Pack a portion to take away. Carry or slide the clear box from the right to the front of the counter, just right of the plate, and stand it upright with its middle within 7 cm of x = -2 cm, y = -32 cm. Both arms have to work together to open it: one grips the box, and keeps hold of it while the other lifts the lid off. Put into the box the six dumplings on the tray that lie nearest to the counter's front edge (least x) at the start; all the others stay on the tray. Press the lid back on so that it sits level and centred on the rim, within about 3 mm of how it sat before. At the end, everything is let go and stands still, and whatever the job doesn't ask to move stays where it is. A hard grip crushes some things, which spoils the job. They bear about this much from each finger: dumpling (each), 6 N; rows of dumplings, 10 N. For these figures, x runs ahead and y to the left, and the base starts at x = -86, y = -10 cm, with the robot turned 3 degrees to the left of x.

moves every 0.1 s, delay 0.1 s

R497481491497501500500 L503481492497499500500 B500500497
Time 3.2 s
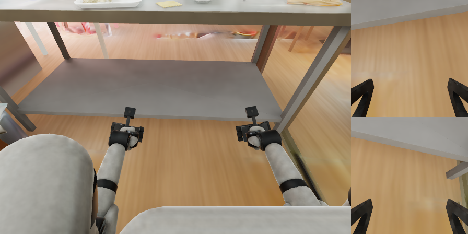C545 R587655385515564575597476501089e577602267 L446655384487566574597522497089e455602267

R492464481494502501500 L507463482495498500500
R491453479494502501500 L509450481495498500500
R491456478493502501500 L509454479494498499500
R492456478493502502500e495502499 L507457478493498499500e505503499
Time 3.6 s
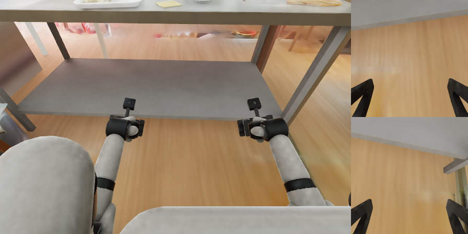C545 R583637378516571569597477501089e578603265 L450637378485572568598522498089e454602265

R493456478493503502500e493501504 L506455479494498500500e507501504
R493454483494502502500 L508453484495498499500
R492452487495501501500 L508451488496499498500
R495445495 L505445495
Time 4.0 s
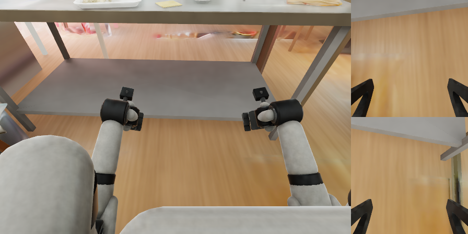C545 R581623369517578560598479500089e578602266 L451622369482578560597523499089e455601266

R497445498504499500500 L503446498503501499500
R501466498500500499500 L498465498500500501500
R503463500501499499500 L497462500502500501500
R499476499497500500500 L500473499499499500500
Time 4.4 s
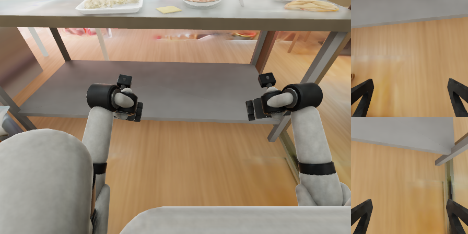C545 R582609365516576563598479500089e584598266 L454610364484577561598521499089e454598266

R500466499501499500500 L501463500502501500500
R500472499498502500500 L500473499498499500500
R499464500501499500500 L500463500502501500500
R500473499497501500500 L501473499498499500500
